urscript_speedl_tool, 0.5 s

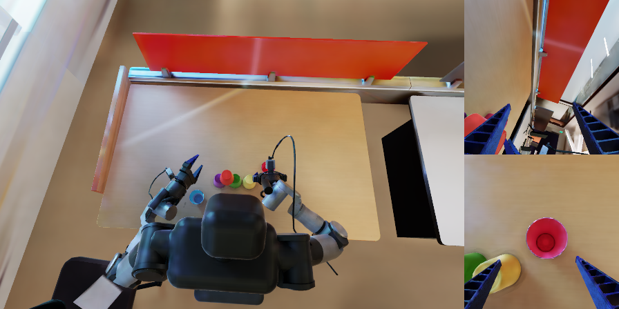R 178 1215 305, -2 80 59, 100 0 3, 102. L -167 1114 338, 47 24 85, -10 -94 32, 86. Camera 1346, 0 95 32, 100 0 0

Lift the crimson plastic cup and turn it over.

speedl(in_tool([-0.006, 0.014, 0.024, -0.07, -0.04, 0.09]), a=5) # right
rq_move(0) # right
speedl(in_tool([0.000, 0.000, 0.000, 0.00, 0.00, 0.00]), a=5) # left
rq_move(40) # left
